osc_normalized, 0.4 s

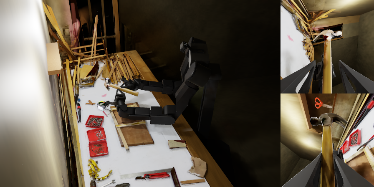R 518 5 184, 63 75 18, 26 1 -97, 29. L 536 60 179, 41 -87 28, -25 19 95, 60. Camera 153 1562 1228, 12 -82 -56, -99 -14 0

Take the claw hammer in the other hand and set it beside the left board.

[0.001, 0.001, -0.005, 0.000, 0.000, 0.000, 1.00, -0.001, -0.005, 0.001, 0.000, 0.000, 0.000, -0.20]
